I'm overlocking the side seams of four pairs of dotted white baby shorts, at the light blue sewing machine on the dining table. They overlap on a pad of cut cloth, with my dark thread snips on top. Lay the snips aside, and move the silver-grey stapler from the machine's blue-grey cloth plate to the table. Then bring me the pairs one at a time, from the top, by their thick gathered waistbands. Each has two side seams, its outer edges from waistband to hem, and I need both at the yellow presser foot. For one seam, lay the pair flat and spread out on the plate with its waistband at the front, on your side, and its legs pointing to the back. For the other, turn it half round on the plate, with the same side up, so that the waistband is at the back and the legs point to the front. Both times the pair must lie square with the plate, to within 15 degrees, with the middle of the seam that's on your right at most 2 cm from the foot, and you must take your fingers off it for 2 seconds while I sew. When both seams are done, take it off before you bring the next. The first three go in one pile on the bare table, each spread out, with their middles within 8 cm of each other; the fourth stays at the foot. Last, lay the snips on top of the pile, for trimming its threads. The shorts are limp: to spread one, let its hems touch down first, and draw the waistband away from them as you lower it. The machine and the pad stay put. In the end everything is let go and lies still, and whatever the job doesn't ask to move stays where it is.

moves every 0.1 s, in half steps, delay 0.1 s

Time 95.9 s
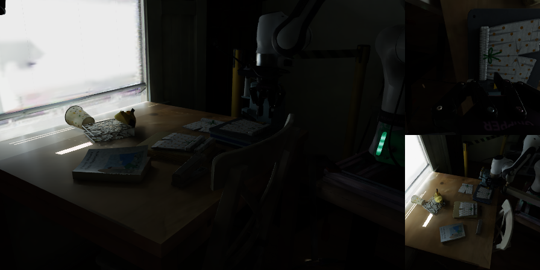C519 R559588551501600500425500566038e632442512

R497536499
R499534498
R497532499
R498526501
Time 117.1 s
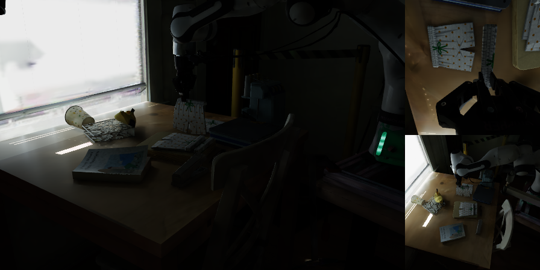C519 R485581586499600499445499417019e579486516

R552522552
R546522544
R546538542
R543552541
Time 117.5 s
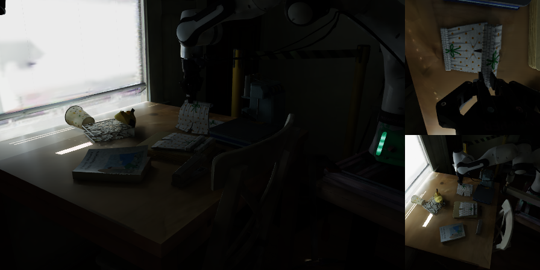C519 R492585595500600499442499418019e579487520

R541562541
R539570542
R536568539
R530558535
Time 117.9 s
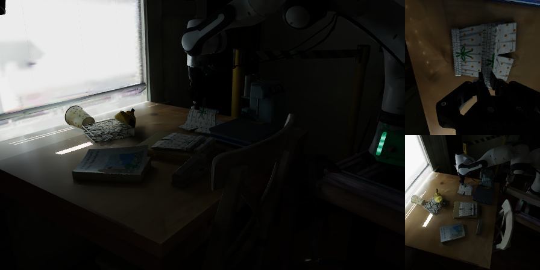C519 R498595603500600499442500418019e579489524

R520540522
R513530516e502506516
R508522510e504504514
R508520510
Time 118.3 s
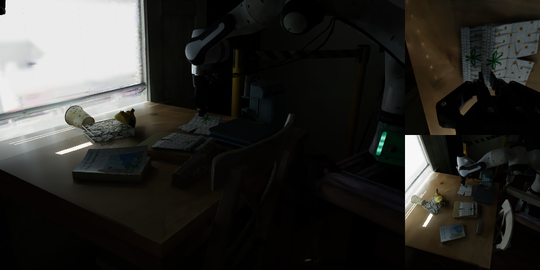C519 R501603607500600499442499418019e579493527

R512516512
R512514512
R508508508
R506506508
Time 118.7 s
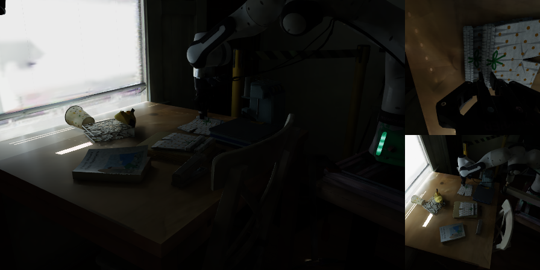C519 R503606609499600498442498419019e579494529

R506506508
R506508510
R506508510
R504504509
